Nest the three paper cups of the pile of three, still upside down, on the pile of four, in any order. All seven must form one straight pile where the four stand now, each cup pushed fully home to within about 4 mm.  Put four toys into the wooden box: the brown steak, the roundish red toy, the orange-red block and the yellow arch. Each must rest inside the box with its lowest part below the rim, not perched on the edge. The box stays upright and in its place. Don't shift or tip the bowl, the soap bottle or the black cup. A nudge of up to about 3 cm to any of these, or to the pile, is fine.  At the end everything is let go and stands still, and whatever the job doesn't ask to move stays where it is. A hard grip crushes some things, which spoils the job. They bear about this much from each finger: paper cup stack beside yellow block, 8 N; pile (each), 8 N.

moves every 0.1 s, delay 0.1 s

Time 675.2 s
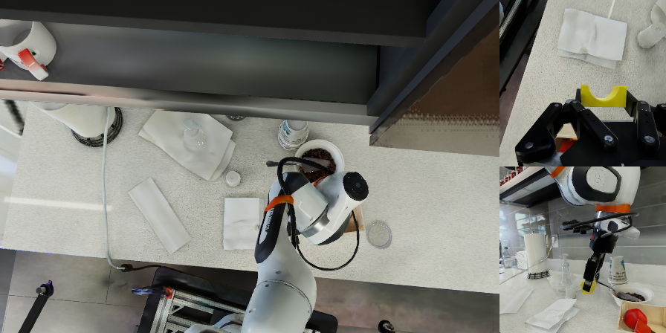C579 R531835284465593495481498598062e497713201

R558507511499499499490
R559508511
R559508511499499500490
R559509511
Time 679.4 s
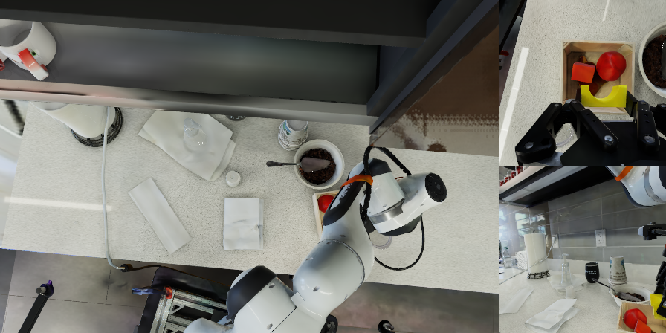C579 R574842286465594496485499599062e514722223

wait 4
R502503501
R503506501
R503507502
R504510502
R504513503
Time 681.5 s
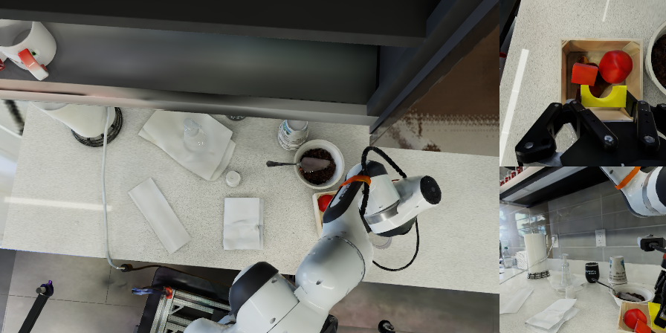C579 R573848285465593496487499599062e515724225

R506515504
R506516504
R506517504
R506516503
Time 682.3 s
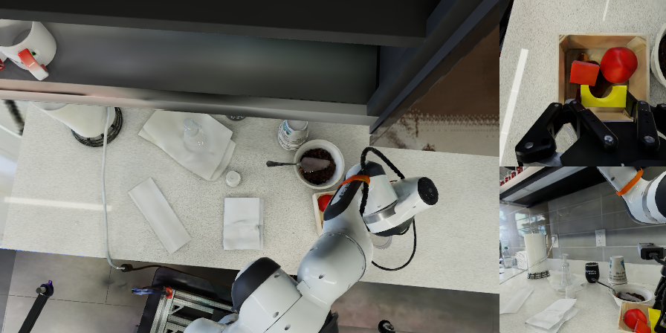C579 R573853285465593496487499599062e516725227

R506511503
R506509503
R506508503
R506508503
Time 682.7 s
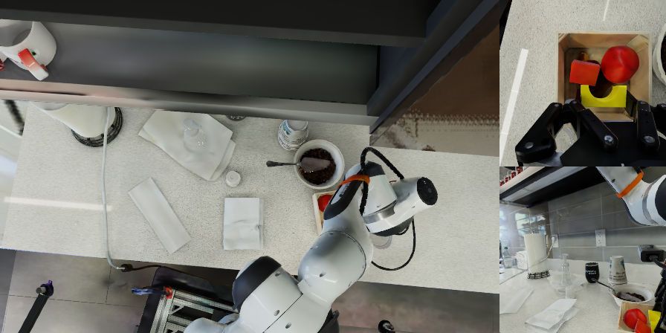C579 R573854285465593496487499599062e517725227

R506508502
R504506502
R503503502
R503500502
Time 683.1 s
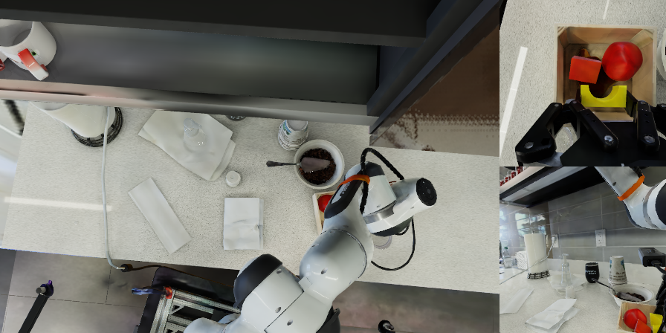C579 R574856285465594496486499599062e517726228

R502498503
R502497502
R500498501
hold
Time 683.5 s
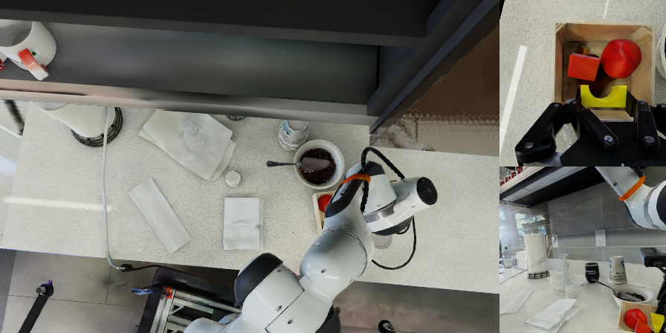C579 R575856286466594496486498599062e517726229

hold
hold
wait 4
R499499499500501501514
R500499500500501501508
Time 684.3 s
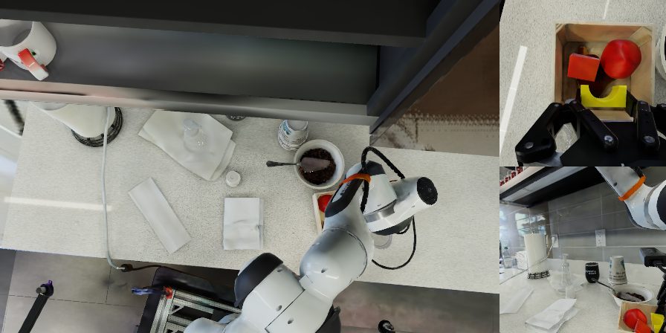C579 R574856286465594496486499599062e517727229

R500499500500500500508
hold
hold
hold
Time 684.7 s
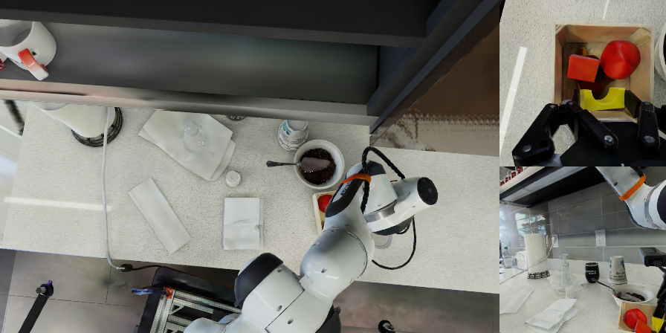C579 R574856286465594496486498599069e517726229

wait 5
R500482499
R499463499
R495442498500500500519
R492427496499501500519
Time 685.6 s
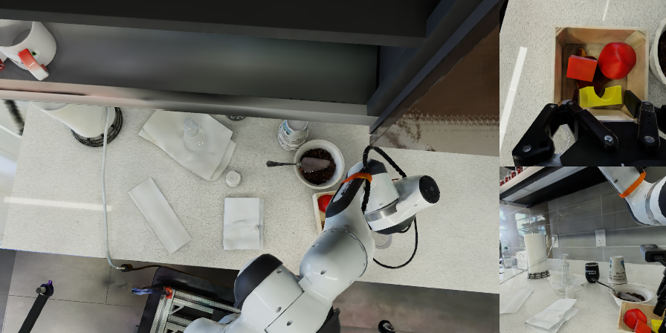C579 R574850287464593496485498599073e516725226

R490434494499502499515
R489448493499502499505
R491471493
R493488494
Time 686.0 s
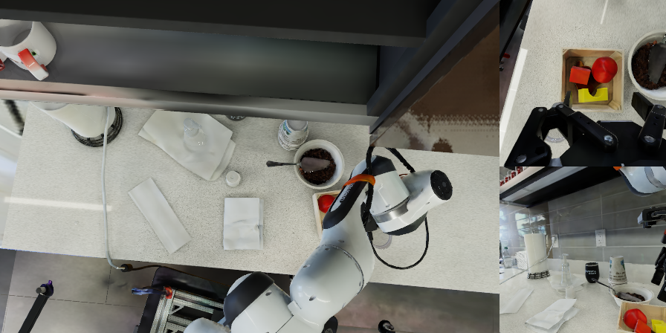C579 R573833287464593497485497599088e512721220

R495499494
R496503495
R496503495
R497502496
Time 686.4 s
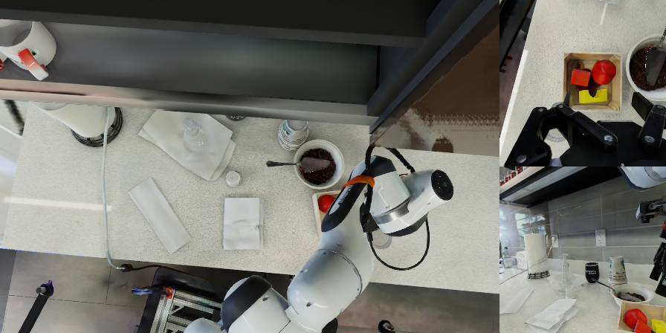C579 R572832286464593497485498599088e511720218

R498500497
hold
hold
R500498500
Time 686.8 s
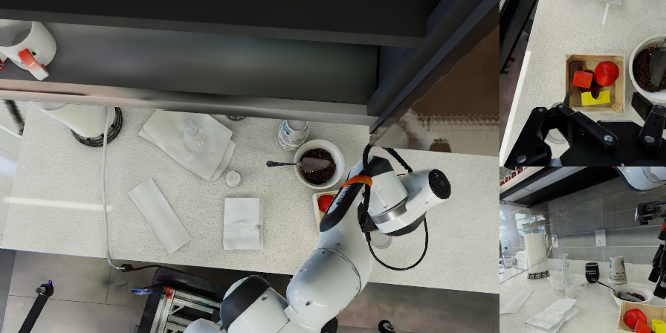C579 R571832286464593495486499599088e511720218

hold
hold
hold
hold
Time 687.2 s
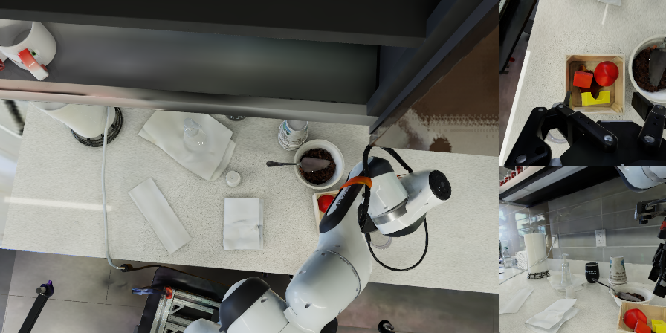C579 R571831285464593496486499599088e511720218

hold
hold
hold
hold
hold
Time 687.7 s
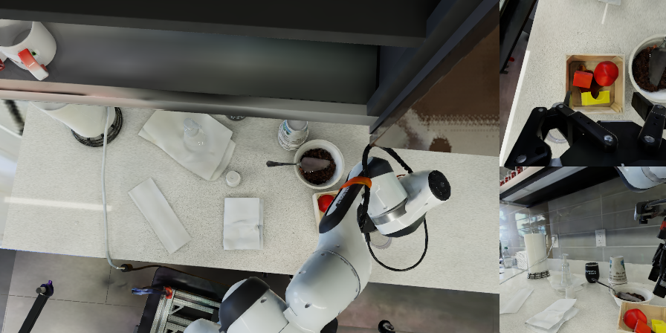C579 R571832285465593496486499599088e511719218

hold
hold
hold
hold
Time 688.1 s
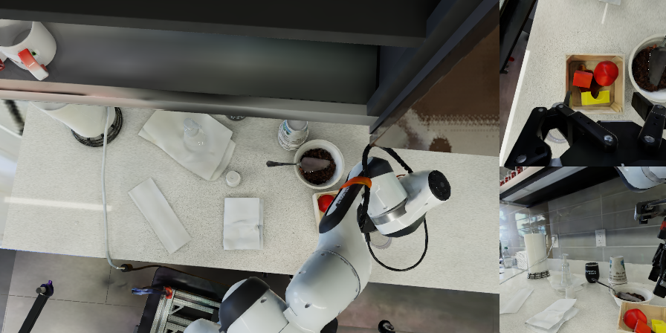C579 R571832286465593496486499599088e511719218

hold
hold
hold
hold
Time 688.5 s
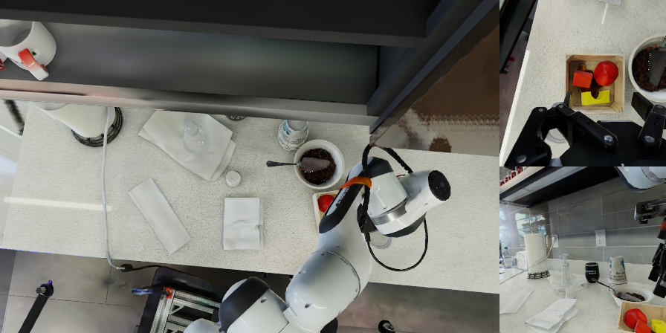C579 R571832286465593496486499599088e511719218

done
